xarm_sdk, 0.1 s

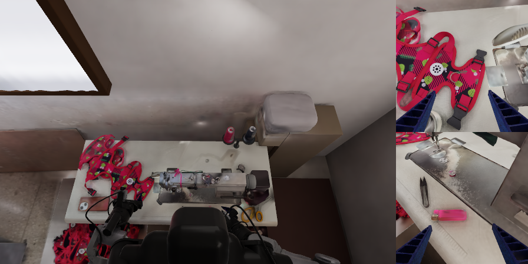R 198 -115 70, 58 58 -57, 70 -71 0, 88. L 284 331 126, 76 -6 -64, -9 -100 0, 80. Camera 64 -34 1297, 45 2 -89, 1 -100 -1
right.set_servo_cartesian([197.9, -114.8, 69.8, -180.0, -55.1, 44.5])
right.set_gripper_position(721)
left.set_servo_cartesian([283.9, 331.3, 125.7, -179.8, -49.9, -5.2])
left.set_gripper_position(658)

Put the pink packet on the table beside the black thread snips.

right.set_servo_cartesian([196.6, -127.0, 83.3, -180.0, -55.2, 44.7])
right.set_gripper_position(730)
left.set_servo_cartesian([283.8, 331.2, 125.8, -179.7, -49.8, -5.2])
left.set_gripper_position(660)
